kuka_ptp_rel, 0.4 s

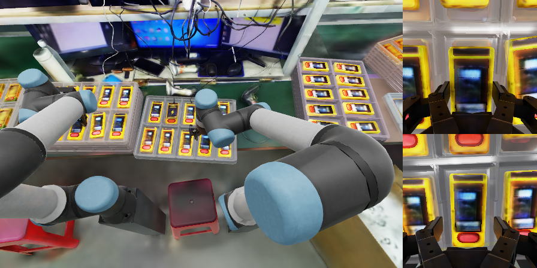R joints -160 -97 140 -133 -90 28, 265 -66 76, 0 -1 -100, -13 -99 1, 68. L joints -169 -97 133 -126 -90 12, 335 505 115, 0 0 -100, -2 -100 0, 55. Camera -171 -40 925, 48 -1 -88, -3 -100 0

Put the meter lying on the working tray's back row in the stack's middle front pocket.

R: GRIP(68.0)
L: PTP_REL {A1 0.03, A2 -1.98, A3 -2.02, A4 4.30, A5 -0.13, A6 -0.07}
L: GRIP(68.0)
